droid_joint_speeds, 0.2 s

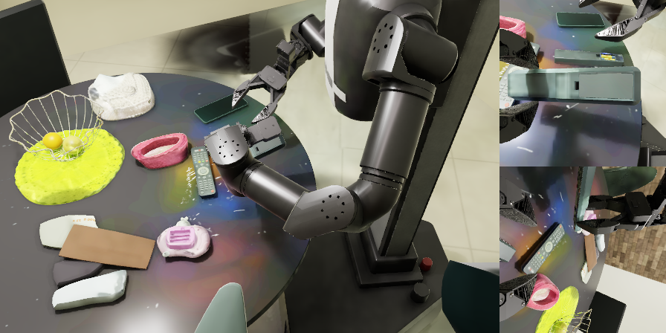R joints 47 -40 4 -121 0 -11 13, 288 -149 140, 70 61 -37, 71 -65 27, 70. L joints -32 43 -55 -102 -29 -28 -62, 322 13 117, -10 -56 -82, -33 80 -50, 47. Camera 355 940 1060, -6 -69 -72, -100 8 0

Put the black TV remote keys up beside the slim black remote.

[-0.27, -0.17, 0.05, 0.55, 0.20, -0.93, 0.14, 0.24, 0.06, -0.09, 0.09, 0.44, 0.38, -0.37, 0.43, 0.96]
